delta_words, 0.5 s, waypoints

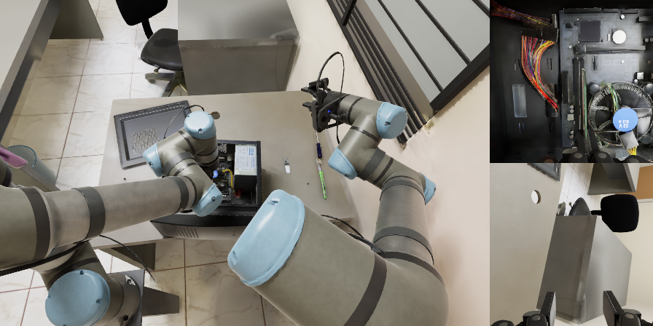R 235 591 590, -41 53 74, -26 -85 46, 46. L -73 821 400, 1 100 0, 0 0 100, 3. Camera 980, 6 87 50, 100 -6 0

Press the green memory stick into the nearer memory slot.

R right 0 L left 2 down 54 near 4 tipaway 0 close 3
